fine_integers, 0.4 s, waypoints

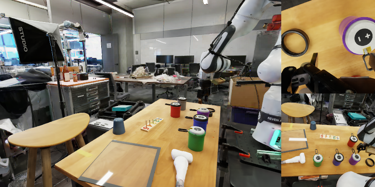R 324 -214 131, 1 -1 -100, 33 94 -1, 82. Camera 251 832 426, 46 -86 -23, -88 -48 -1
32426,-21393,13136,5236,30864,-167,8240

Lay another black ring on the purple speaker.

33105,-26831,12108,5538,30886,-62,8280
